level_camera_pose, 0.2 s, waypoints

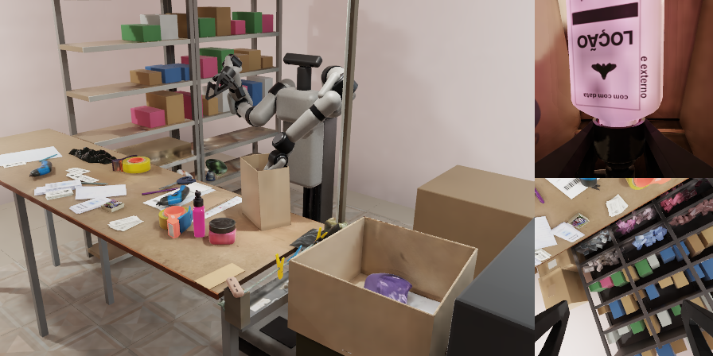R -222 380 2021, -50 63 -59, 47 -38 -80, 90. L 8 737 1686, -2 100 0, 91 2 42, 34. Camera 800, 0 34 94, 100 0 0
R444595755450563441547462420090 L502684672498600500591502542034

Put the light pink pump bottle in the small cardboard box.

L503687674499600500591500541049
